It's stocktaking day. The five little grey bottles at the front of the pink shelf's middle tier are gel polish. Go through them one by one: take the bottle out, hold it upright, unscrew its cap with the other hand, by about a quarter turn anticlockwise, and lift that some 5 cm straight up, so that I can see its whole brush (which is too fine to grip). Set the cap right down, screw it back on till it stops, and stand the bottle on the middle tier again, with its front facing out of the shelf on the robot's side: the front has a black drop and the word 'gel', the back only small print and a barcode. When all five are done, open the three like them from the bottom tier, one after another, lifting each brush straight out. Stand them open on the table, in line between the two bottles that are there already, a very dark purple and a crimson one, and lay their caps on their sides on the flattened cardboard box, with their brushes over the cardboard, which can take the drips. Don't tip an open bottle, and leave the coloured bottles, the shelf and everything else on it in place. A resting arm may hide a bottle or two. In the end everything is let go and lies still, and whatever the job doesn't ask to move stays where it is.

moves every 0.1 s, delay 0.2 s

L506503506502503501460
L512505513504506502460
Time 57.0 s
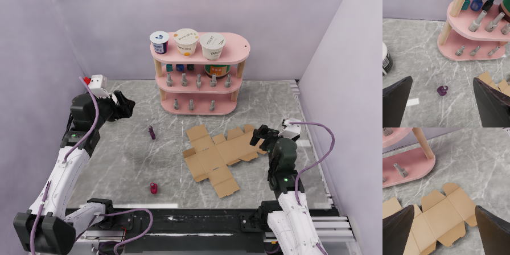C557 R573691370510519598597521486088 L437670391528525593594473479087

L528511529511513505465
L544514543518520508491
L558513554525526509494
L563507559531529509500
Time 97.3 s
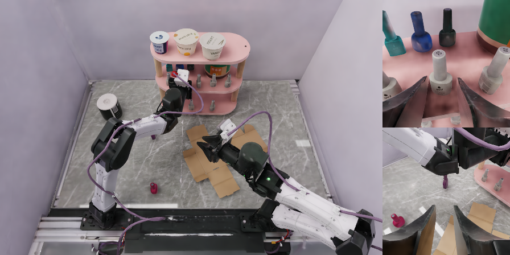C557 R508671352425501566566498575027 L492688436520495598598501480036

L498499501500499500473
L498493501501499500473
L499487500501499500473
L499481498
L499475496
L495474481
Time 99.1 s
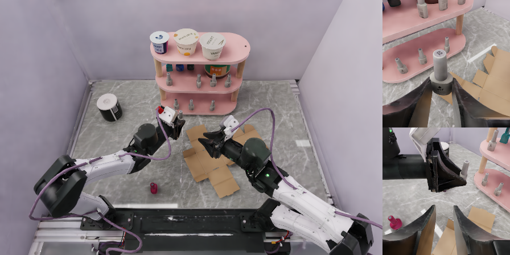C557 R509671357422498562562498578027 L491689383563502577577502436027

R479486504504495504500 L511499458501520498490
R487478500505496505500 L507500475501512499490
R491475499506497506500 L504500484501507499490
R493476500505498505500 L501499488501505499490
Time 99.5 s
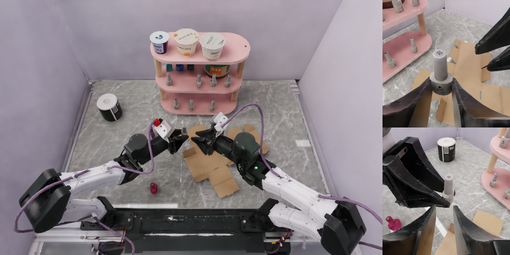C557 R503676360418500558557499582027 L495688368581499559559501419027

R494478500504498505500 L500498489501503499490
R494480500504498504500 L500498490501503499490
R494481500503498504500 L500498491
R495483500503498503500 L500497492
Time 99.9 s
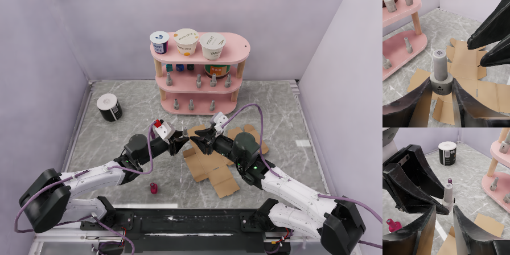C557 R502675360418498557557499582027 L496688367583500556556501417027

R496488499502499502500 L500496495
R498495499 L500497497
L500498499
R500502500
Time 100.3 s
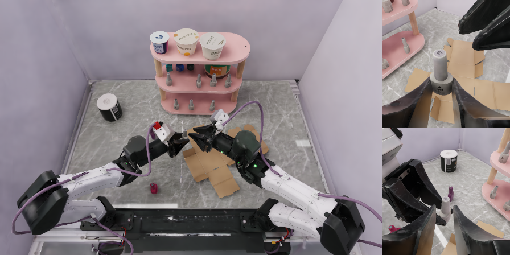C557 R501670360417494556556498583027 L496688364584499555555501416027

R501502501
R501502501
R501502501
R501502501
R501502501
R500502500
R500502500
R500502500
R500502500
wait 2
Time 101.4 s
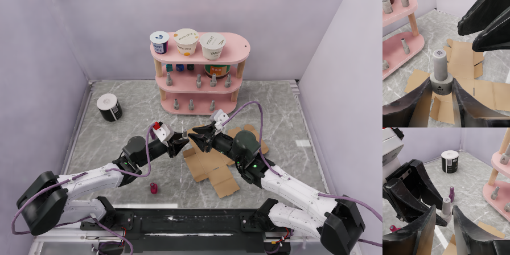C557 R500670360417493555555498583027 L496688364584498555555501416027

hold
hold
hold
hold
hold
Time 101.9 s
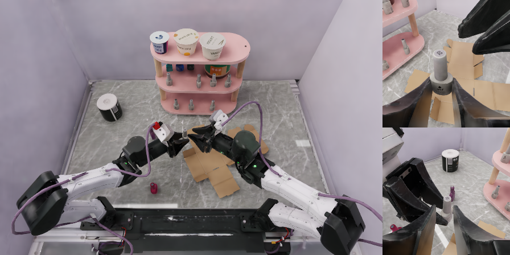C557 R500670360417494555555498583027 L496688364584498555555501416027

R499500502
R497500504
R492500507
R488499510
R485499511
R484498512502500501500
R487502509501500500500
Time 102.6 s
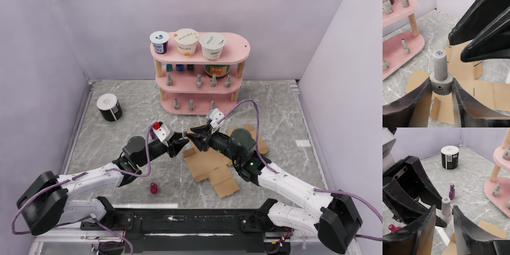C557 R498673362417498555555499583027 L496688364584498555555501416027

R490506507501500498500
R495505504
R498504503501500499500
hold
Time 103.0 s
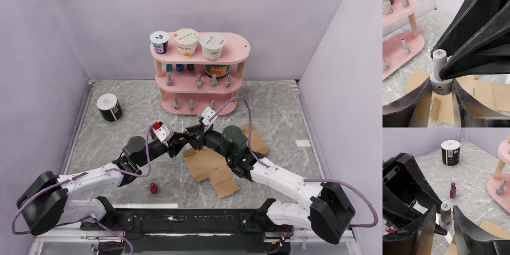C557 R494677364417502555555500583027 L496688364584498555555501416027

R500497501
R500497501
R500497501
R500497501
R500497501
R500497501
R500497501
R500497501
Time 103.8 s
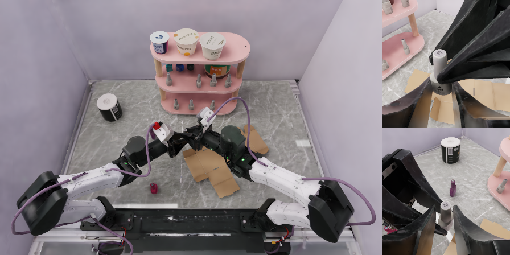C557 R494678365417503555555500583027 L496688364584498555555501416027

R500498501
hold
hold
hold
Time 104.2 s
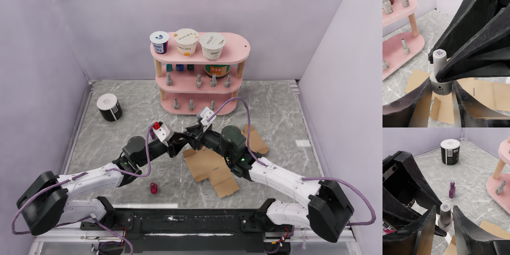C557 R493677365417502555555499583027 L496688364584498555555501416027

hold
hold
hold
R501501500500500499474
R501501500500500499474
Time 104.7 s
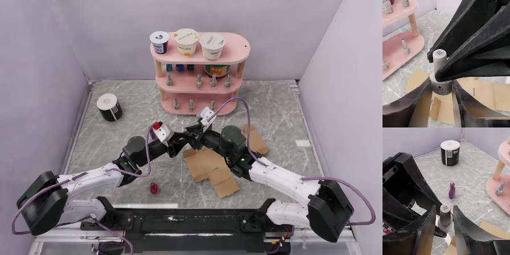C557 R493677365417501555555499583027 L496688364584498555555501416027

R501501501500500499483
R500501500500500500489
R500500500500496500489 L500500500500503500490
R499500499500493500489 L500500500500507500490
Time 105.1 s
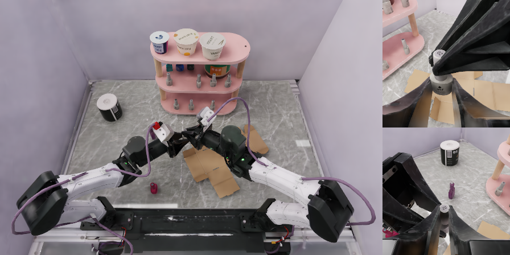C557 R493677365417501555555498583013 L496688364584498554555501416027

R499500499500484500490 L501500499500516500490
R499499498500477500490 L502499497500525500490
R499496497500470500490 L503497496500531499490
R499492495501466501490 L503493495501535499490
R499489493502464502490 L503491493502537498490
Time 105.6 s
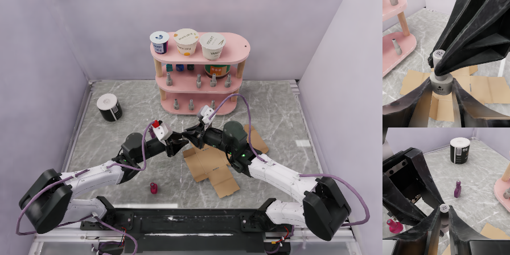C557 R493679365410503543543500590013 L496690364590499543543499410027

R499490491503463502490 L502491491502539499490
R499490488503463502490 L502492488501539499490
R500489486503463502490 L502492486502539499490
R500489485503469502490 L501492485502532499490
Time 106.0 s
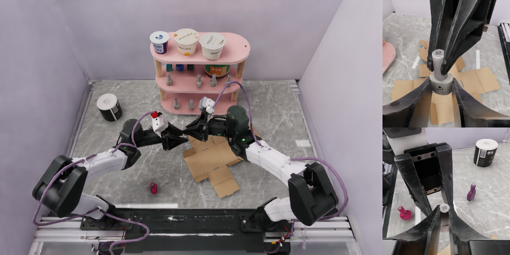C557 R493678368401503515515503599013 L497690366599498515515498401027

R500491484503475502490 L500493485502526499490
R501488486502484502490 L499493486501518500490
R500485490502491501490 L499491490502512500490
R501478495501495500490 L499491496502506500490
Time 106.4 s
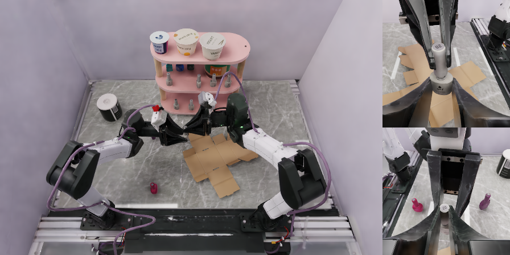C557 R492676366401501488488502599013 L498689364599496489489497401027

R501473495499497500490 L500493500501503500490
R502473495497498499490 L500494502
R502475493496498498490 L500493503
R503481492495498498490 L500495503
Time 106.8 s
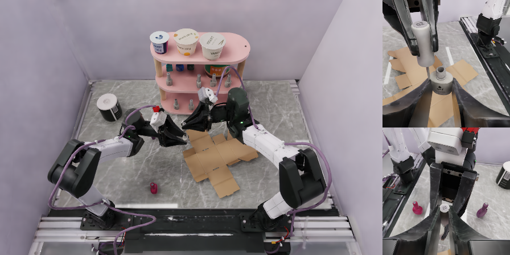C557 R491669366401499484484496599013 L498689361598496481481499402027

R504486491495498498490 L500497503
R504493491495499498490
R504496491495499498490 L499502501
R503495491496499498490 L499502501
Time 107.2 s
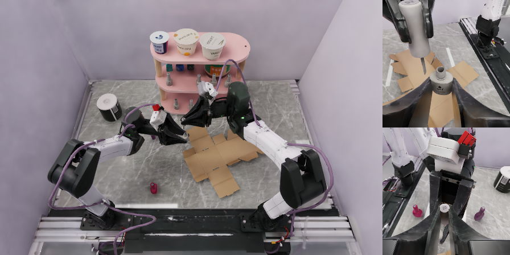C557 R491664367401499483483496599013 L498687362598496479479501402027

R504494492496499498490
R504493492497499499490
R503493493
R502496494
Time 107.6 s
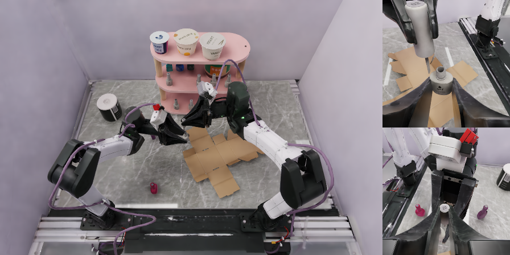C557 R491664366401500483483499599013 L498687362598496479479499402027

R501500497
R500503499
R500503500
R499502501
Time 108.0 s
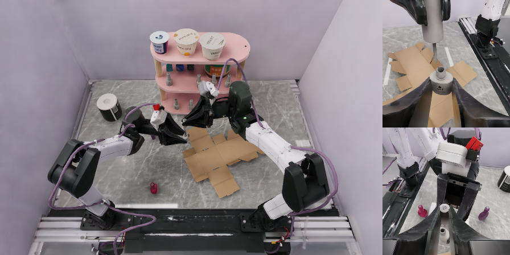C557 R492662365402500482482498598013 L498687362598496479479499402027

R500502501
R499502501
R499502501
R499502501
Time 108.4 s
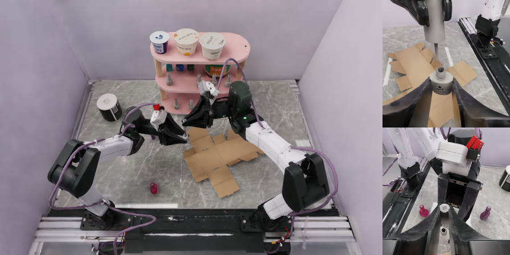C557 R492662364402500482482500598013 L498687362598496479479499402027

R500502502
R500502502
R500502500
R501502498
R501506497
R502509497
R502519497
R502529497
R501535497
R501536498
R500529500
R500525501
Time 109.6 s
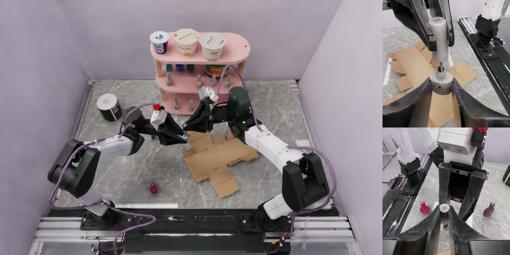C557 R493669363402500482482501598013 L498687362598496479479499402027

R499518501
R500513501
R500511501
R500511500
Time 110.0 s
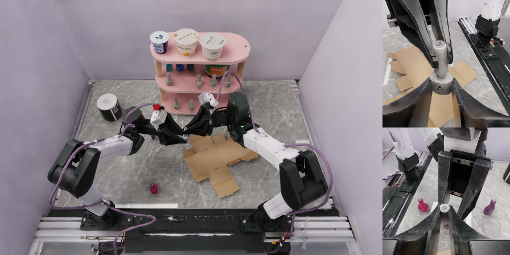C557 R493674363402500482482500598013 L498687362598496479479499402027

R500512500
R500512500
R501511500
R500508500
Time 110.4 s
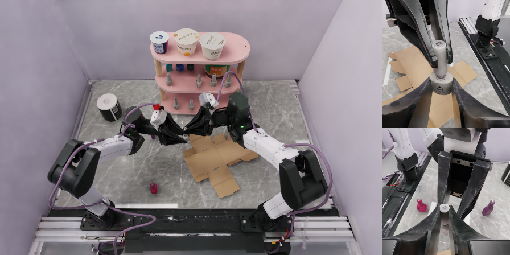C557 R493674363402499482482498598013 L498687362598496480479499402027

R500503500
R500503500
R500503500
R500503500
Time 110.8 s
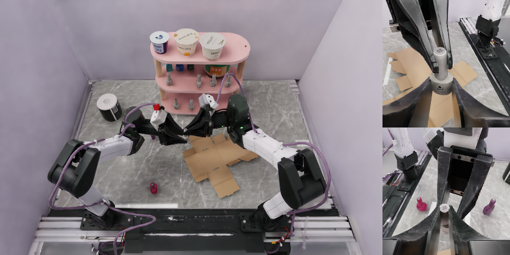C557 R493675363402499482482498598013 L498687362598496480480499402027

R500503500
R500503500
R500503500
R500503500
R500503500
R500502500
R500502500
R500503500
R500504500499502499490 L500499500500499500490
R500506501499508499490 L500499500500492500490
R500507502499515499490 L500499501500485500490
R500503502499524500490 L500496502502476499490
R501495503502530500490 L500488504506470499490
R501490507503535501490 L500483508508465498490
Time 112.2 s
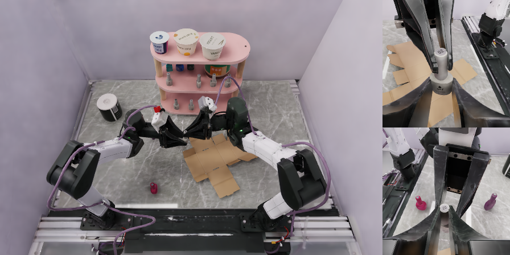C557 R492680363401501489489502599013 L498691361599498487487492401027

R501490512502537501490 L499484512508463499490
R501494515500539500490 L499489514506461499490
R502496516500540500490 L499492514505461500490
R502493514500539500490 L499492513504463499490
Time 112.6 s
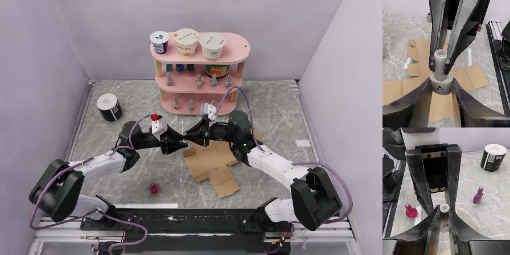C557 R493678362401500516516499599013 L497690360599499517517495401027

R503489512501537500490 L499489511505465499490
R503486510502529501490 L499487509505474498490
R503485508502521502490 L499487506505481498490
R503485505503512503490 L499487504505490498490
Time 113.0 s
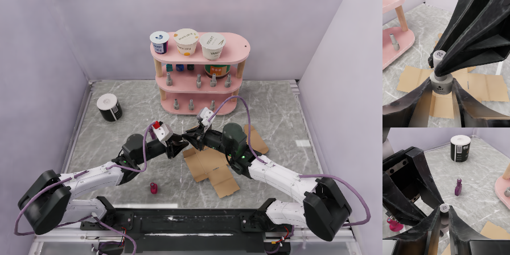C557 R493680364413504549549499587013 L496691363587502550550498413027

R503483503503507503490 L500486502505494497490
R502482502503505504490 L501484501505497497490
R502482502503504504490 L501484501505498497490
R502482502503504504490 L501484501505498497490
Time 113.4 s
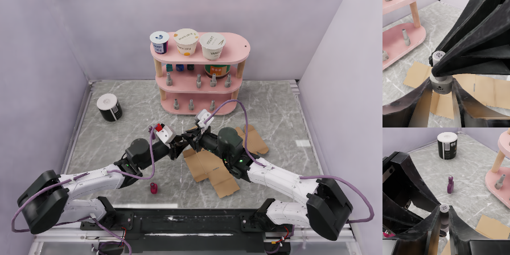C557 R493681365419506558558498582013 L496692364581503558559499419027

R502482502503503504490 L501484501505499497490
R502483502503503504490 L501485501505499497490
R502484503503502503490 L501487501504500497490
R501487503502502503490 L500489502503500497490
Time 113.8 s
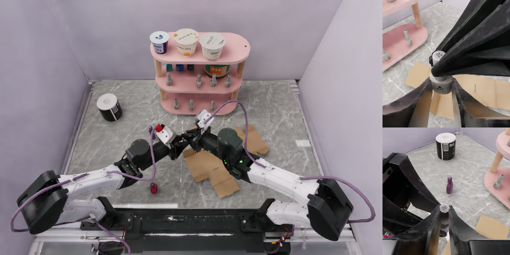C557 R493680365420505559559498581013 L496691364580502560560500420027

R501489504502502503490 L500491502502500498490
R501491503502501502490 L500493502
R501492503 L500495501
R501493503 L501495501
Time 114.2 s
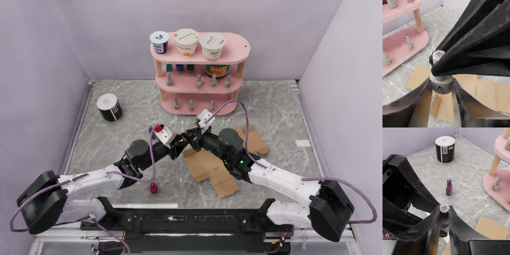C557 R494678364420504560560498580013 L496690364580500560560501420027

R500494502 L501496501
R500496501 L501498500
R500498500
hold
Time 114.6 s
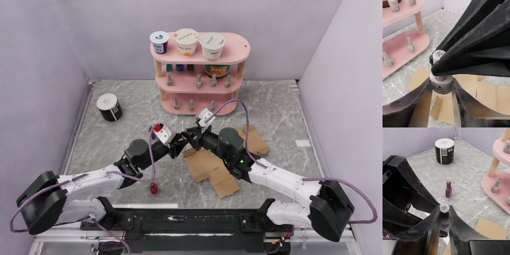C557 R494677365420503560560498580013 L496688364580498560560501420027

hold
L501502499
L500502499
L500502499
L500502499
L500502499
R499501499500500500515 L500503499
R499500499500500500515 L500503499
R504499495500500500513 L500503499
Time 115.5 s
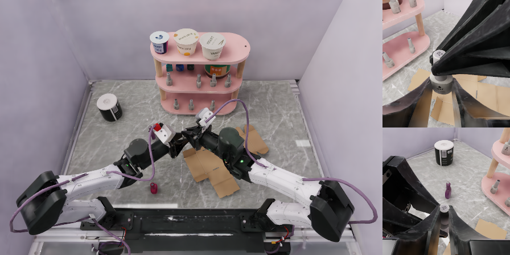C557 R494676365420502560560498580013 L496687364580498560560501420027

R508498490 L500505500
R521495479 L500506502498499501490
R533496470499497499500 L500506505498498501490
R537504467497497497500 L499503522498489501490
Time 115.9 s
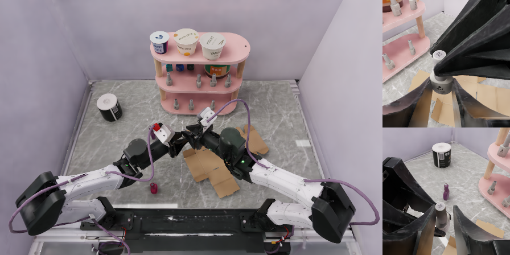C557 R495675365422500562562497578027 L496686364580496560560502420027

R535512468495497495500 L498501541498480500490
R519523476492496492500 L496499565498468500490
R506534484490495490500 L491500581498460500490
R498538492490495490500 L487499589498454500490
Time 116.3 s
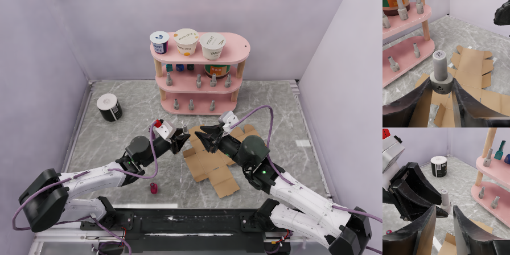C557 R508663357424489564564496576027 L497684370575495566566501425027

R495537495491495491500 L482497592499451500490
R494531495492495493500 L479498591499451501490
R494528495493495494500 L477501588499451502490
R494526495494495494500 L477508581498460503490
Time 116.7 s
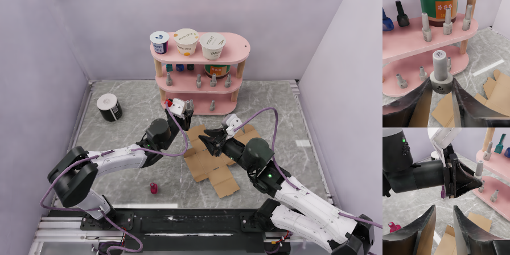C557 R510665355424494564564497576027 L498680395544494589590499455027

R495524496494495494500 L479516573496469505490
R496516497496497496500 L482525563494480507490
R498507498498498498500 L487529557494488508490
L493534542493494508490
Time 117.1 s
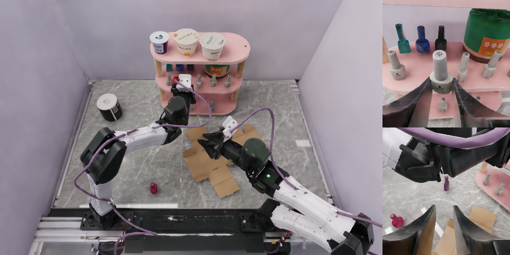C557 R509671354421500562562498579027 L495675421509489599599494490027

L497537530493498508490
R500498500 L501542515492500508490
R500498501 L504542507493502507490
R500498501 L506539503494502507490
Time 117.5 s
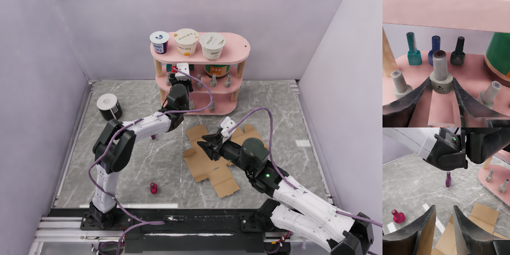C557 R508672354420503560560498580027 L490677435499489599600495500027

R500498501 L505537502495502506490
R500498501 L503534501495501506490
R500498501 L503532501494501506490
R500498501 L502531500494501506490
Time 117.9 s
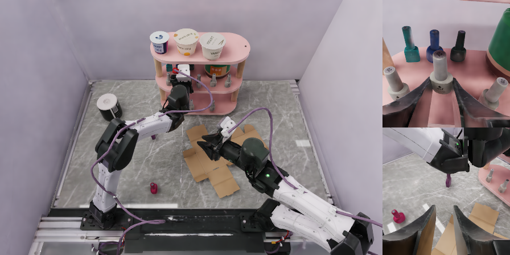C557 R508672354420503560560498580027 L491681436500490600600496500027

R500498500 L502531500494501507490
R500498501 L502531500494501507490
R500498501 L502531500494501507490
R500498501 L502530500494501506490
R500498500 L501524500495501505490
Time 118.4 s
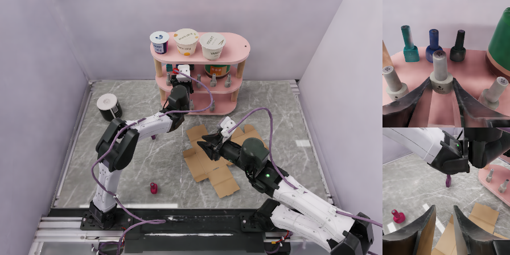C557 R508672354420503560560498580027 L491681436500490599600495500027

R500498500 L500513499497500503490
R500498500 L500504499
hold
hold
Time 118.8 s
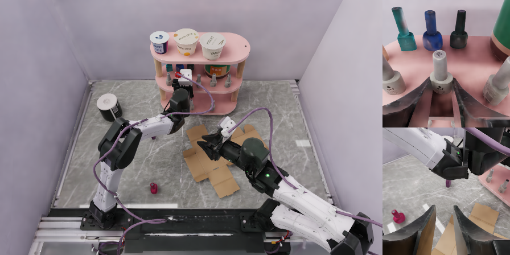C557 R508672354420502560560498580027 L491688436501494600600500499027

hold
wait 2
R508504496 L499500499499500501519
R515508493 L499500499499500501520
R534518483500498500500 L499500499499500501518
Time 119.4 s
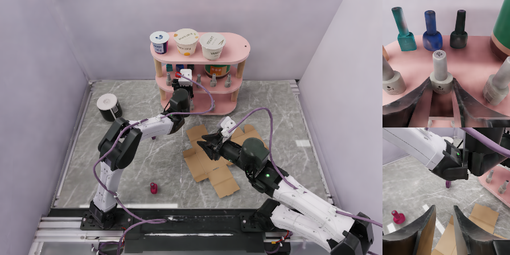C557 R508672354420502560560498580027 L491688436501494600600500499027

R549526474500497500500 L499497499
R557535466499495499500 L499490500
R554541460497492498500 L499483500
R535539465494489496500 L499479491
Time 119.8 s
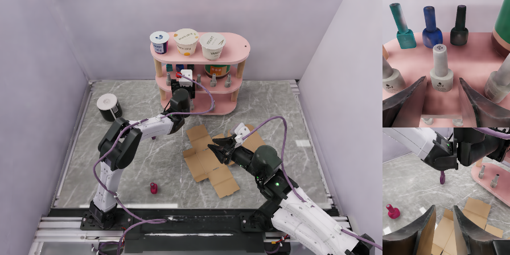C557 R521675351423497564564497577027 L491690436501496600600502499046

R518537469491487496500 L499477482
R498531475488485496500 L504474460502500498492
R491523479489486498500 L510472440503500497492
R491515484492489499500 L529472440504499496494
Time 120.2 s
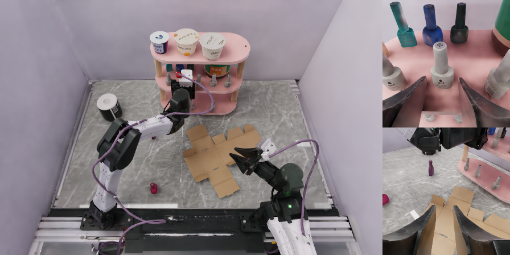C557 R537681345425494566566492575027 L491690434502498600600504498045

R494512490493493500500 L543470449506499495500
R497511493494496500500 L540477477506497495500
R498510495494497500500 L529485500505496495500
R499509497495499500500 L514492518504495496500
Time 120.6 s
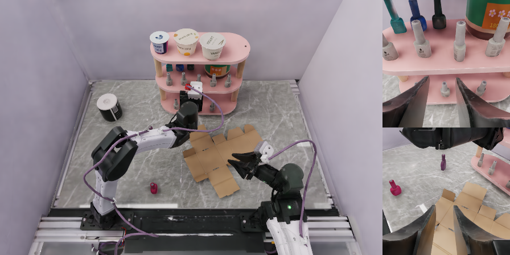C557 R534683341419497558558494581027 L502686415506498600600505494038

R500506498496500500500 L503501524502495497500
R500504500 L498501519502496498500
L497495514502497497500
L498492509502498497500
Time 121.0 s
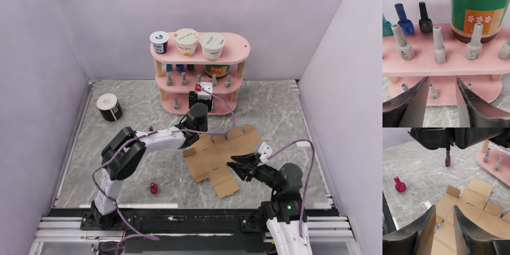C557 R534685340418499557557498582027 L508685416505496600600504496038

R501499501 L500491507502499497500
R501499501 L500492506502499497500
R501499501 L501492506502499497500
L501494505502499497500
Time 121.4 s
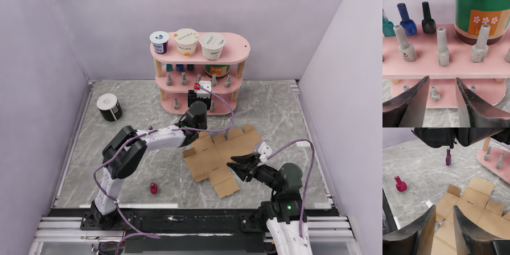C557 R534686340418500557557499582027 L507686418503496600600504497038

L501498503
L499501502
hold
hold
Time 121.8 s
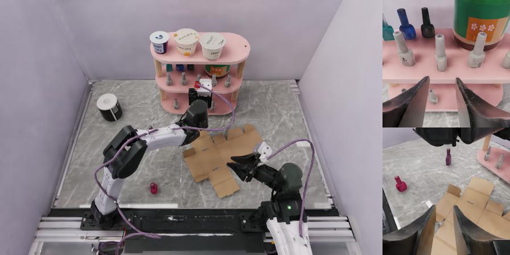C557 R534686340418500557557499582027 L508684419503494600600502497038

L500498500
hold
hold
hold
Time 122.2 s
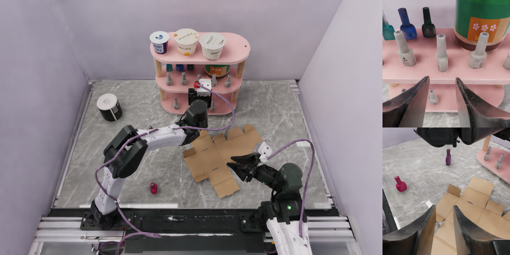C557 R534686340418500557557499582027 L508684419502494600600502498038

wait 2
L500500504
L499500508
L500502518
L499505526
